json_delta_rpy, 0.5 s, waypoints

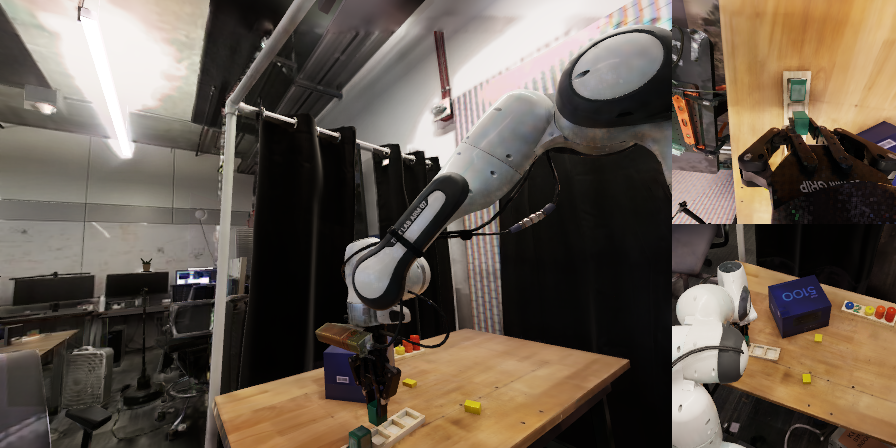R 470 204 69, 0 -3 -100, 97 23 0, 25. Camera -59 514 366, 90 -41 14, -41 -91 -5

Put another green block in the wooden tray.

{"arm": {"position": {"x": -1.0, "y": 2.6, "z": -18.0}, "rotation": {"roll": 1.6, "pitch": 0.3, "yaw": 1.8}, "grip": 0.00}}
